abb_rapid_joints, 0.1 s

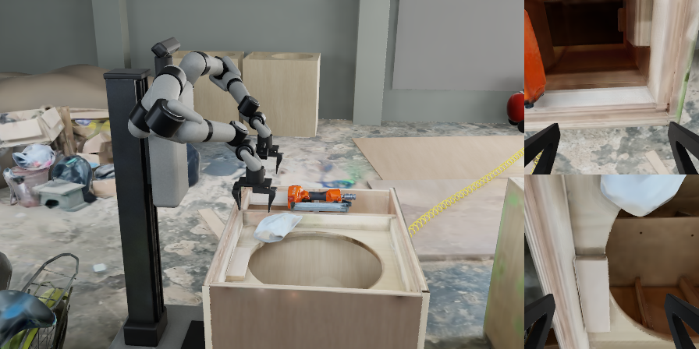R joints -54 72 -75 -141 -6 59 -58, 300 -183 845, -2 0 -100, 100 -3 -2, 89. L joints -54 72 -75 -142 -6 58 -57, 298 163 848, -1 -3 -100, -100 3 1, 89. Camera 478 -1755 1533, -9 93 -34, 100 10 0
T_ROB_R: MoveAbsJ [-54.1,72.2,-74.7,-140.9,-5.6,59.2,-57.6], vmax, fine, tool0;
T_ROB_R: g_MoveTo 88.8;
T_ROB_L: MoveAbsJ [-53.9,72.0,-74.8,-142.3,-5.6,58.1,-57.2], vmax, fine, tool0;
T_ROB_L: g_MoveTo 89.1;

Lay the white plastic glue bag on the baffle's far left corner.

T_ROB_R: MoveAbsJ [-54.6,71.6,-75.3,-140.3,-7.3,57.3,-58.8], vmax, fine, tool0;
T_ROB_R: g_MoveTo 54.4;
T_ROB_L: MoveAbsJ [-54.5,71.6,-75.1,-141.3,-7.2,55.5,-58.9], vmax, fine, tool0;
T_ROB_L: g_MoveTo 65.7;
